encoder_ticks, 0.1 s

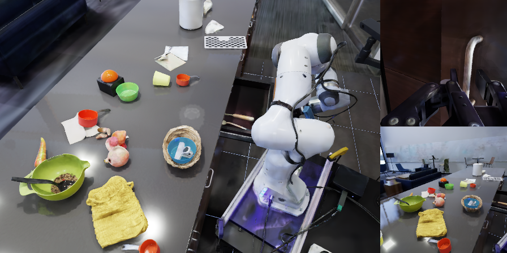R joints -62 56 -35 -108 79 92 -74, 134 -494 -99, 78 26 -57, 54 18 82, 26. Camera -40 652 928, 38 -56 -73, -83 -56 0
1338,2689,1645,821,2945,3093,1203,26

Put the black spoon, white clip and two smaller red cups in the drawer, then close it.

1338,2689,1645,821,2945,3094,1203,32
